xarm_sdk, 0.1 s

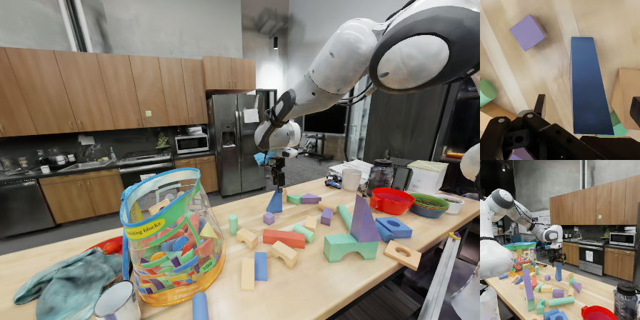R 600 29 124, -2 1 -100, 83 -55 -2, 88. Camera 113 560 475, 80 -54 -27, -57 -82 -7
arm.set_servo_cartesian([599.6, 28.7, 123.9, -178.8, 0.1, 56.5])
arm.set_gripper_position(850)

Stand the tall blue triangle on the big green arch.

arm.set_servo_cartesian([601.6, 25.3, 110.8, -180.2, -0.1, 57.0])
arm.set_gripper_position(466)
